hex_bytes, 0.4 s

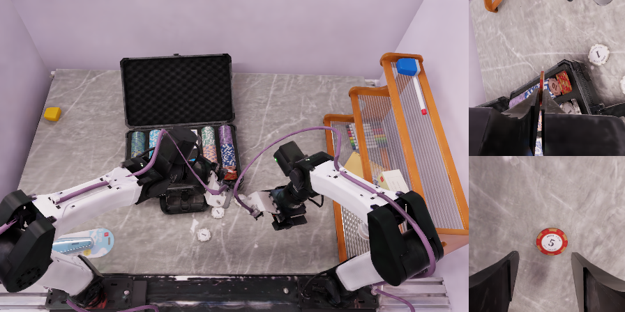R 172 905 359, -34 93 -15, -37 2 93, 54. L 13 793 430, 83 52 19, -26 67 -70, 3. Camera 953, 4 86 52, 100 -5 0

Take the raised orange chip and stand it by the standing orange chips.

7FD7FC8008057FC80260979178286D7F96C24D0FFF
